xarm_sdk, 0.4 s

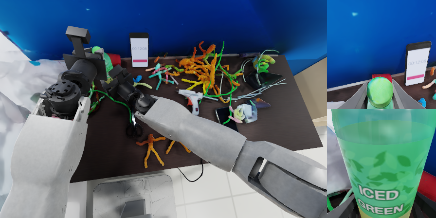R 613 41 73, 75 64 -16, 65 -76 0, 61. L 613 47 203, 91 -20 -37, -22 -98 0, 29. Camera 272 -61 626, 31 -16 -94, -13 -98 13
right.set_servo_cartesian([613.4, 41.5, 72.5, 178.8, -80.8, 41.4])
right.set_gripper_position(579)
left.set_servo_cartesian([613.2, 46.7, 203.3, -179.8, -68.2, -12.9])
left.set_gripper_position(271)

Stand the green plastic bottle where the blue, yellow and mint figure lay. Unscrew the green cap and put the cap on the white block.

right.set_servo_cartesian([608.0, 45.2, 70.1, 180.9, -80.5, 21.5])
right.set_gripper_position(202)
left.set_servo_cartesian([611.4, 47.0, 204.5, -178.6, -67.7, -4.8])
left.set_gripper_position(0)
